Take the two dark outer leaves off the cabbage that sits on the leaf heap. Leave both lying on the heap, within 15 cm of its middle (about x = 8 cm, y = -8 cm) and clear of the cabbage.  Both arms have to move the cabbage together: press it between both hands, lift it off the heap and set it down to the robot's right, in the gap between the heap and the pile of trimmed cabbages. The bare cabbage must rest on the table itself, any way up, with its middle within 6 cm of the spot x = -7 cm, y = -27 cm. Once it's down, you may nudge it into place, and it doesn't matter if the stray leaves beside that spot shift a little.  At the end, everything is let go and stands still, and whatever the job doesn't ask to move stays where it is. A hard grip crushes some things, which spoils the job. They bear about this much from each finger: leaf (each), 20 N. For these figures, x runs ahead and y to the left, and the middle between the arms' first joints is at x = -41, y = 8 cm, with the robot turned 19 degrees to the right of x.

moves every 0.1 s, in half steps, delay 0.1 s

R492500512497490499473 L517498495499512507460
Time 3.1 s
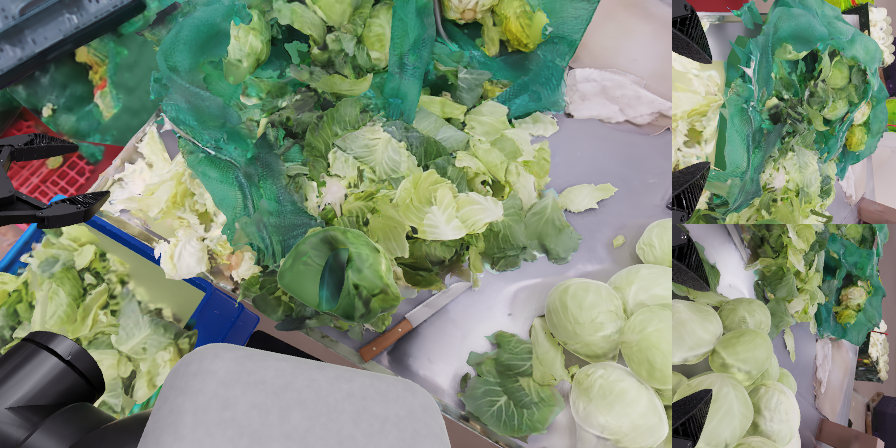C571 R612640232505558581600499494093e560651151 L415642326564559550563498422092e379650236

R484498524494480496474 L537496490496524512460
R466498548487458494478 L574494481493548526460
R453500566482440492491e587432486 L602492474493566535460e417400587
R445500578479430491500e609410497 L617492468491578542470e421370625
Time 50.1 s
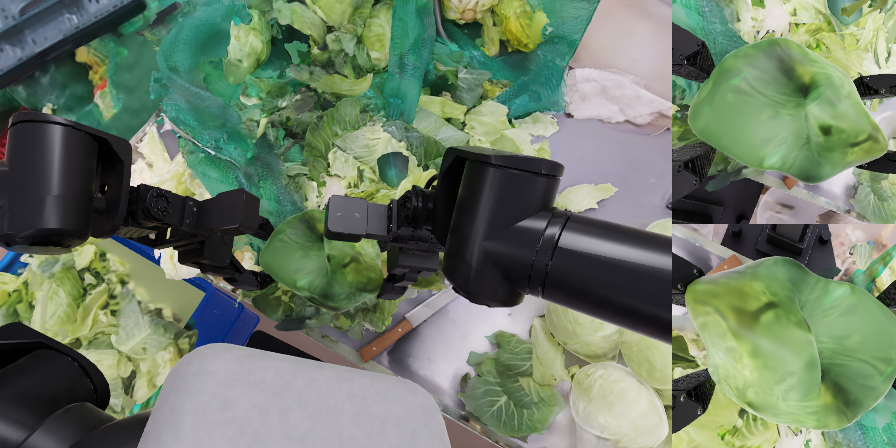C571 R516672293479598500507502600056e580565244 L475671297554584498497500400055e366597282

R474488504502496506500 L517484495500504494500
R472488505502496506500 L517484495501504493500
R472488505504496505500 L519484494501502493500
R474488504503496507500 L519484493500502494500
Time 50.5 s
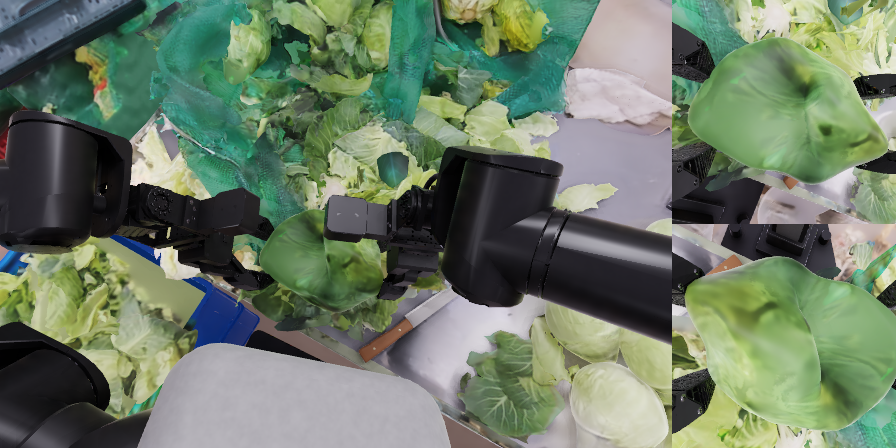C571 R516672294479598500507502600056e580565244 L475671297554584498497500400055e366597282

R473486502503494507500 L519484493500502494500
R473486502503494507500 L519486494500504494500
R471488503502496506500 L517486495500504494500
R472488505502496506500 L517486495501502493500
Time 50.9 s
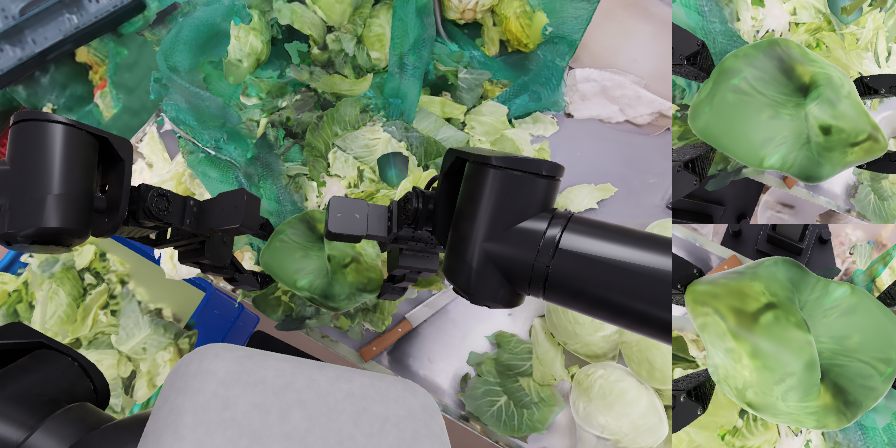C571 R516672293479598500507502600056e580565244 L476671297554584497496500400055e366597282

R472488505502496506500 L517486493501502493500
R474486504503494507500 L519486493500502494500
R473486502503494507500 L519486493500502494500
R473488502502496506500 L517486493500502494500
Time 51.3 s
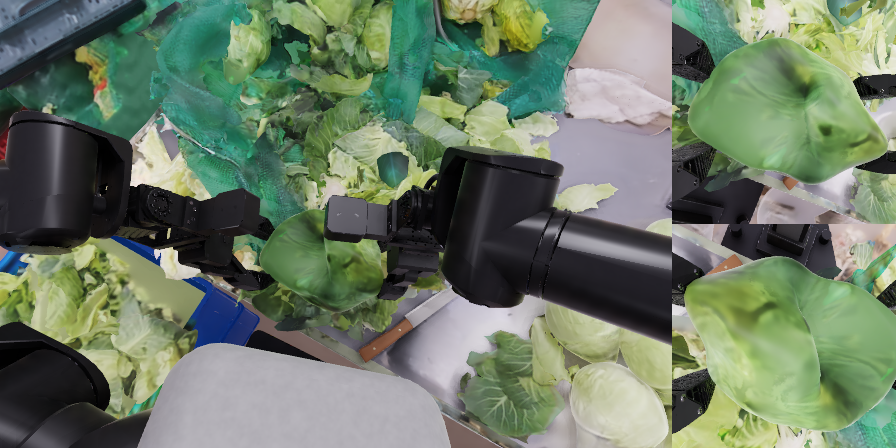C571 R516672293479598500507502600056e580565244 L476671297554584498496500400055e366597282

R472488505502496506500 L517486493500502494500
R472488505502496506500 L517486493500502494500
R473488502503496507500 L519486494500504494500
R473488502503496507500 L519486493500504494500
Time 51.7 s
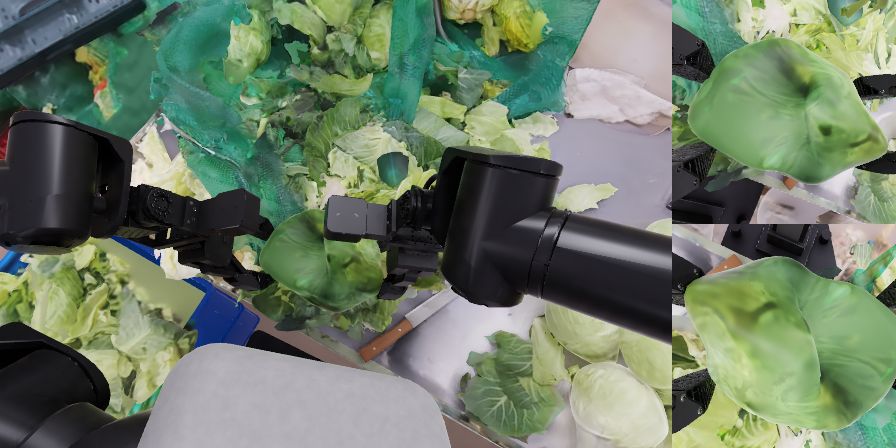C571 R516672293479598500507502600056e580565244 L475671297554584498496500400055e366597282

R474488504502496506500 L517486493499502492500
R472488505502496506500 L517486493499502492500
R474488504502494506500 L519486493500502494500
R474488504502496506500 L519486493500502494500
